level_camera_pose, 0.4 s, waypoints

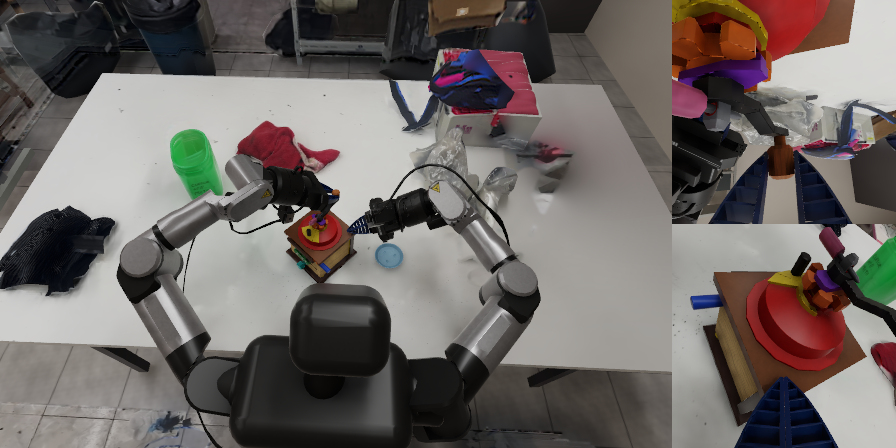R 44 913 585, -83 56 2, -27 -42 87, 0. L -8 814 638, 66 65 39, -51 0 86, 21. Camera 1051, 0 83 55, 100 0 0
R511728396417556502473458587000 L498703409566565539449500586021

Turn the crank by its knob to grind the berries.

R511729396418557501473458587000 L501703406566565538450500586000
